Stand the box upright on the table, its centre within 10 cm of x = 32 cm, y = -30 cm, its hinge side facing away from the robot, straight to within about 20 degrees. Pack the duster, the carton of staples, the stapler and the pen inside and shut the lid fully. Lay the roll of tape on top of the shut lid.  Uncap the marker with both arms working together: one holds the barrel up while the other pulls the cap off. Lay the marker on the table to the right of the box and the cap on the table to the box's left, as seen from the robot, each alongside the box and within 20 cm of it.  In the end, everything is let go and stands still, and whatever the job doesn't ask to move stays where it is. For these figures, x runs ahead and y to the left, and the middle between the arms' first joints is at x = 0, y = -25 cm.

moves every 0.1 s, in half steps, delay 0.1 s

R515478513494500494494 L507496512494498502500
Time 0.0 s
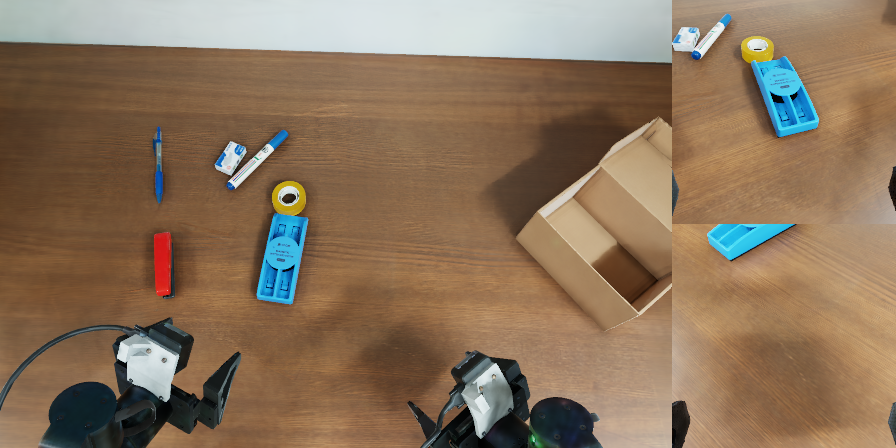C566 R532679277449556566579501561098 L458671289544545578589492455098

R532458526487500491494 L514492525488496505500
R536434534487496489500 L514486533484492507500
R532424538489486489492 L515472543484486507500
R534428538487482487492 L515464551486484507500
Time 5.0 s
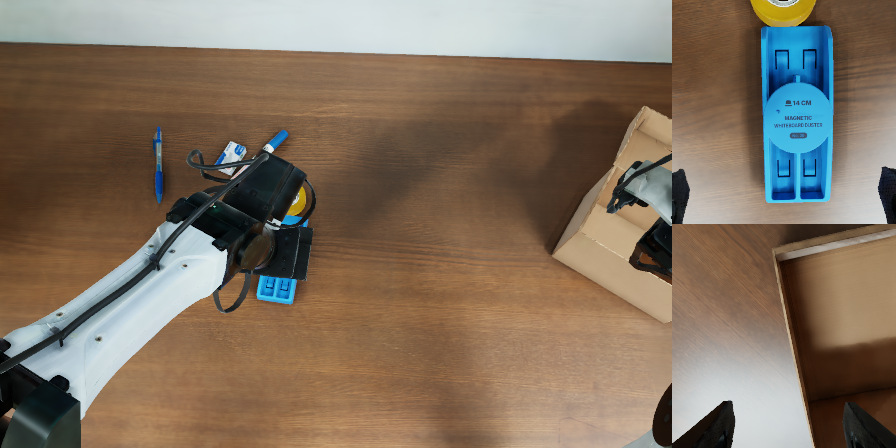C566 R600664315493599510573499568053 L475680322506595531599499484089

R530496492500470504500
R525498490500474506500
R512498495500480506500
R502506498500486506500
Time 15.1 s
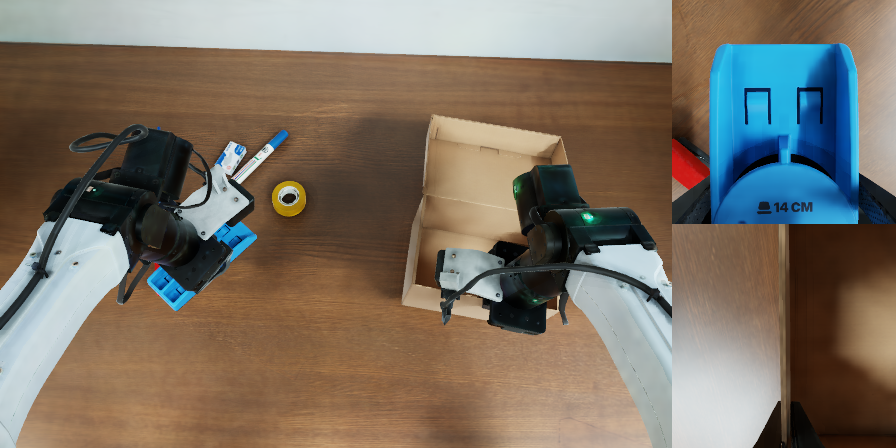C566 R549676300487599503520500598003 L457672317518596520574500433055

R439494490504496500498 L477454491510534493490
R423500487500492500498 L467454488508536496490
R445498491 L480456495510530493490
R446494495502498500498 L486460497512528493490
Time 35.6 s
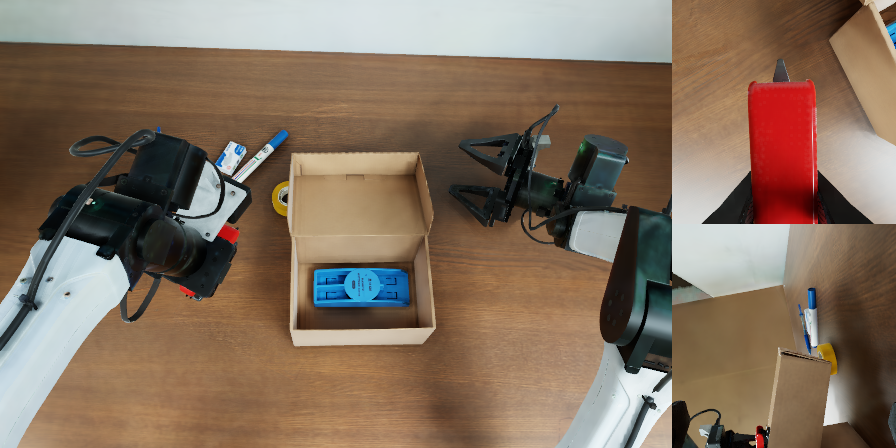C566 R544680355411512543504598480098 L461665311517596521586496449023

L591466484503556490490
L593470486503556488490
L596474492503556488490
L596476492503556488490
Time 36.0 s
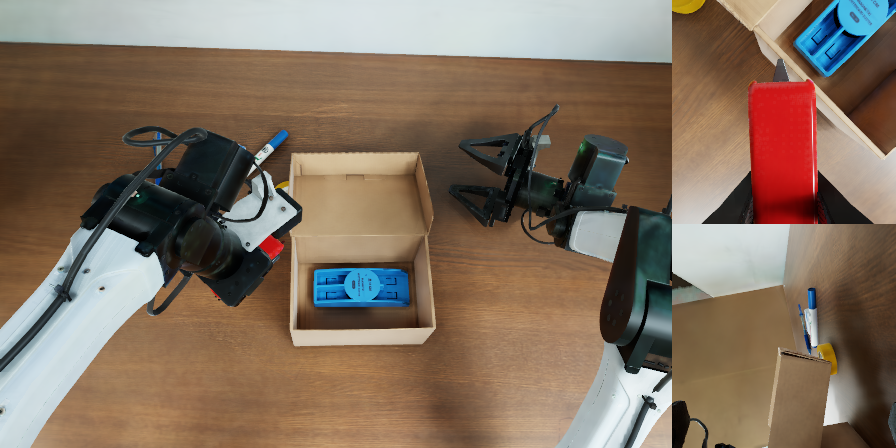C566 R544680355411512543504598480098 L474663308524596513569493428023

L596476494503556488490
L596476492503554488490
L598476494503554488490
L598476494501556486490
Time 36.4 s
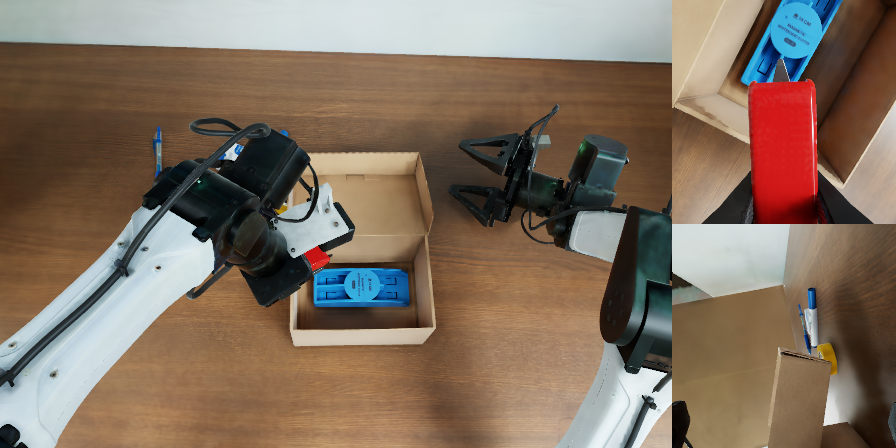C566 R544680355411512543504598480098 L487664307528596505547491412023

L596478494501556486490
L596478492501556486490
L597488488499556484490
L597498486495556484490
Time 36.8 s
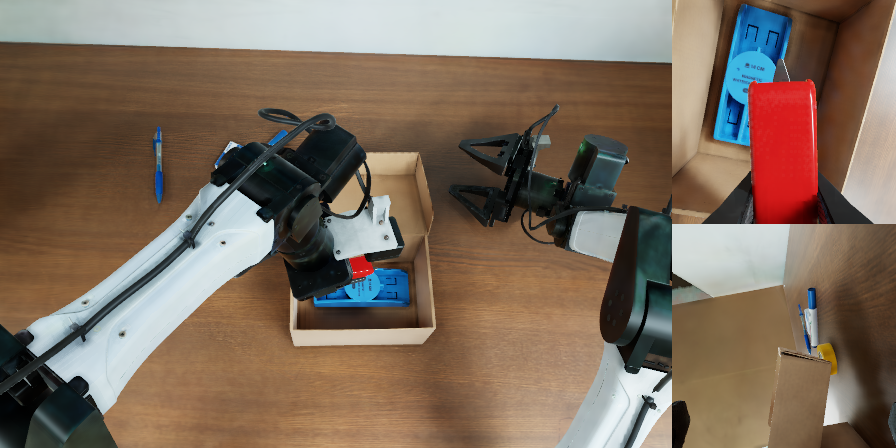C566 R544680355411512543504598480098 L498665306529596496525488404023

L573524483489542487490
L549544483483528487490
L533556482479516487490
L525542482483512487490
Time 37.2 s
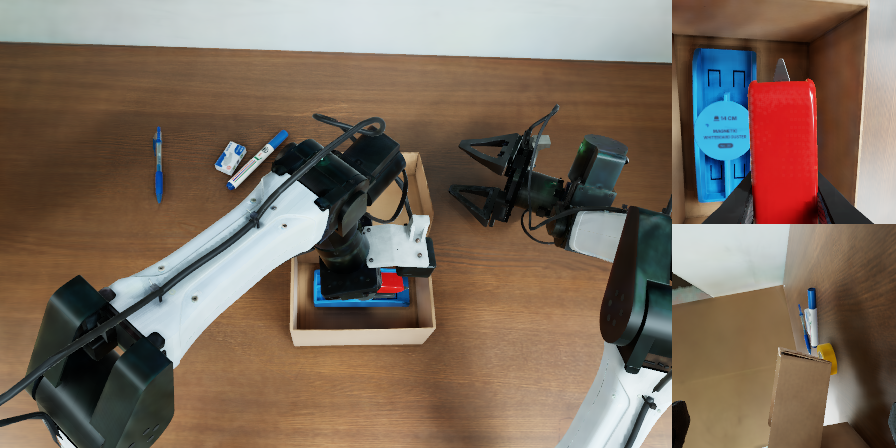C566 R544680355411512543504598480098 L509673305529594483503481402023

L515552477479508491490
L511558479479504491490
L509566479480502493490
L507558480480502493490
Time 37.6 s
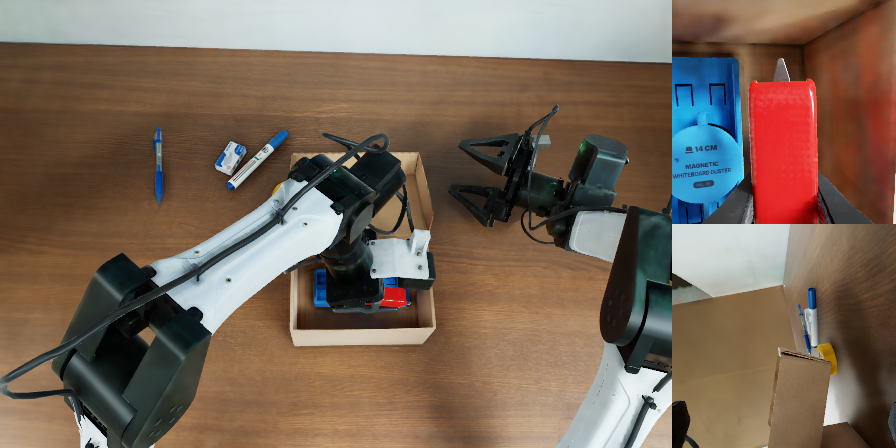C566 R544680355411512543504598480098 L511684302529592474499473404023

L505544484486502493490
L505532490492500493490
L503524490494500492490
L503520492494500494490
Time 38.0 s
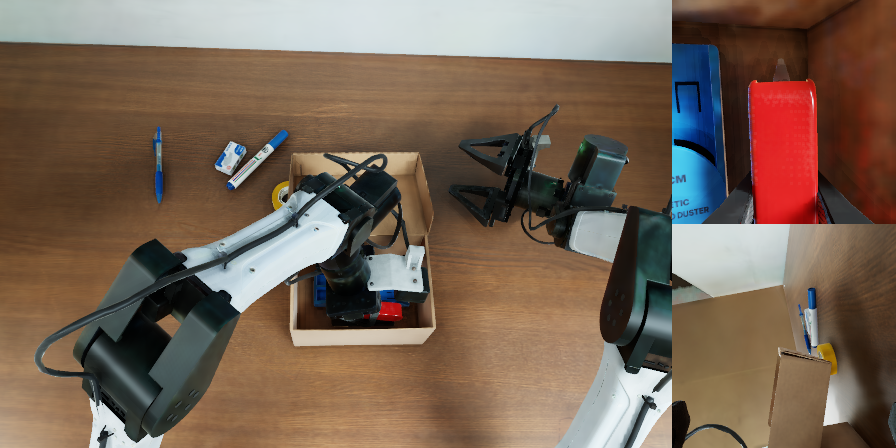C566 R544680355411512543504598480098 L510693300528591470499469405023

L503516492494500494490
L506514494494500494490
L506512494494500494490
L506512494494500494490
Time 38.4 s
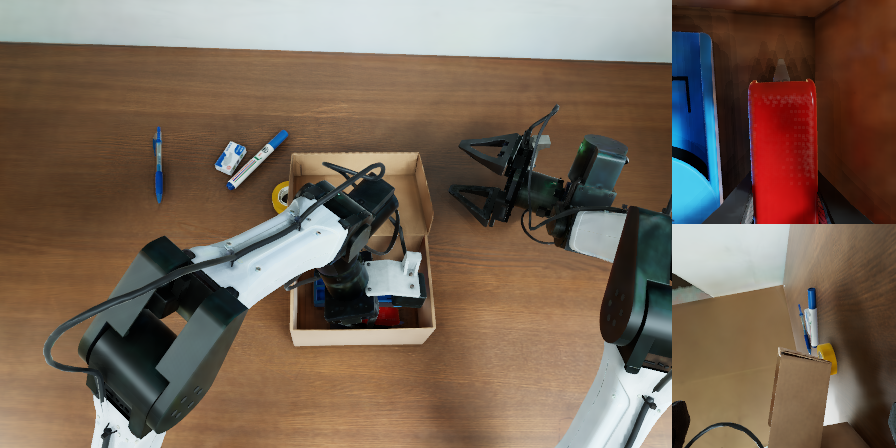C566 R544680355411512543504598480098 L510696300528591469499468405023

L504506496496500494490
L502500500496498494490
L502496502496498494490
L502494502496498494490
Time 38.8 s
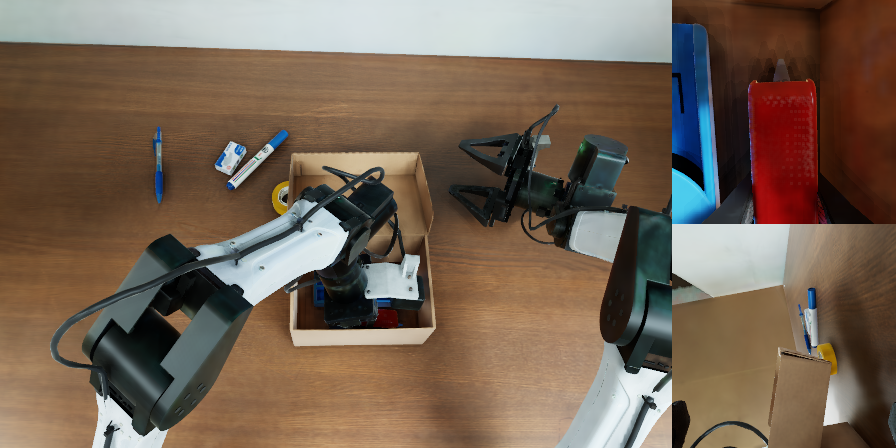C566 R544680355411512543504598480098 L510698299528591469499468405023

L504494500496498494490
L504494500496498494490
L504494500496498494490
L506494500496500494490
L506496500496500494490
L506496500
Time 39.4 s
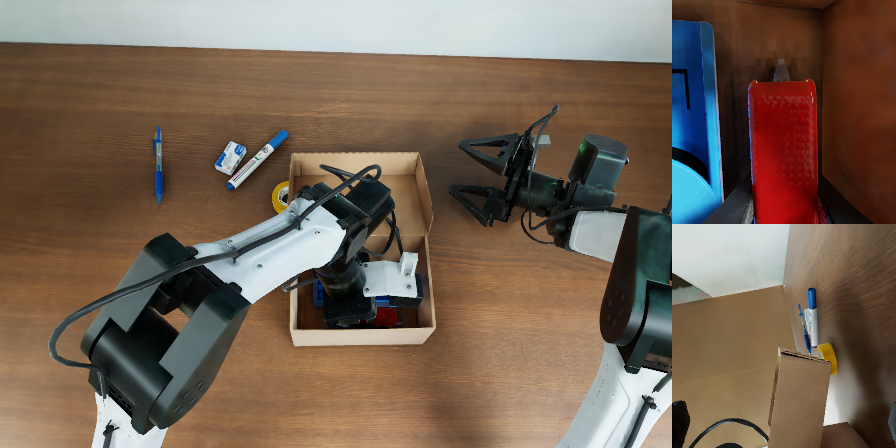C566 R544680355411512543504598480098 L510698300529590468500467406023

L504496500
L504496502
L502496502
L502498504
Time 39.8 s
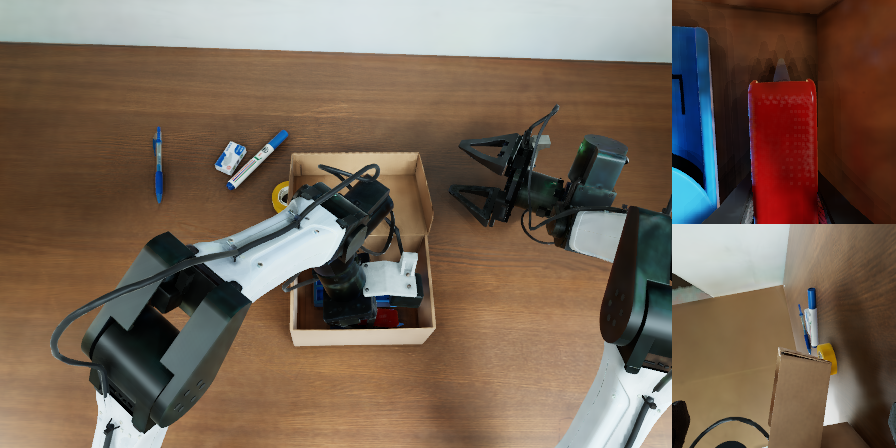C566 R544680355411512543504598480098 L510698299530589467499465406023

L502498504
L502498504
L502498504
L502498504
L502498504
L502498504
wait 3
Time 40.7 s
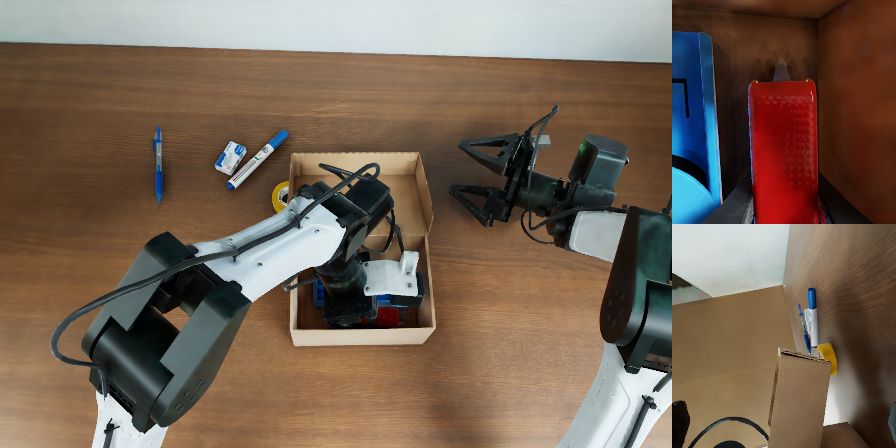C566 R544680355411512543504598480098 L510698300531589467499466406023

hold
L500500500500500500514
L500500500500500500511
L500500500500500500509
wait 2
